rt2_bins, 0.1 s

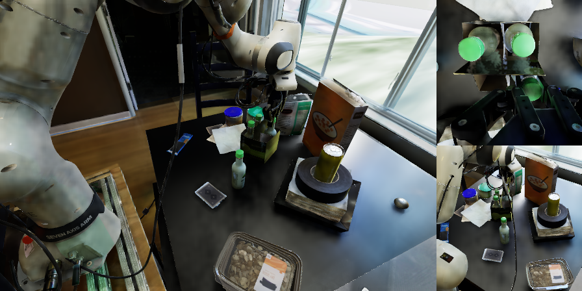R 677 74 151, 0 0 -100, 96 28 0, 25. Camera 142 -403 627, 39 65 -65, 85 -53 -2

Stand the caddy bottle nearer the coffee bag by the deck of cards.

0 128 128 140 128 128 128 255
